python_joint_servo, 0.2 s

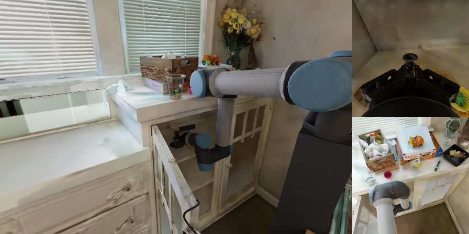R joints -193 9 81 -248 -93 3, 688 -41 84, 88 -26 -39, -30 -95 -3, 22. Camera -3 688 637, 64 -67 -38, -72 -70 0
arm.servo_j([-3.376, 0.164, 1.421, -4.330, -1.621, 0.054])
arm.gripper.move(0.022)

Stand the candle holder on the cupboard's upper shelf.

arm.servo_j([-3.388, 0.216, 1.300, -4.302, -1.558, -0.003])
arm.gripper.move(0.000)
